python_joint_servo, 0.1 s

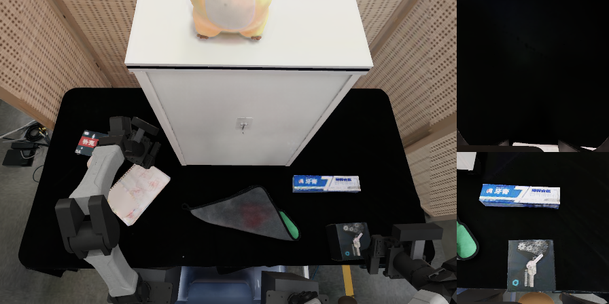R joints -59 73 76 -77 -30 -60, 164 -418 192, 55 6 -83, 11 -99 0, 74. L joints 11 122 92 -41 13 33, 439 316 14, 35 -17 -92, -42 -91 1, 64. Camera 149 -8 901, 37 1 -93, 7 -100 1
right.servo_j([-1.022, 1.277, 1.324, -1.345, -0.527, -1.055])
right.gripper.move(0.074)
left.servo_j([0.187, 2.128, 1.599, -0.720, 0.235, 0.581])
left.gripper.move(0.064)

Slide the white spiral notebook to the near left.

right.servo_j([-1.024, 1.274, 1.318, -1.347, -0.528, -1.058])
left.servo_j([0.264, 2.067, 1.497, -0.747, 0.178, 0.552])
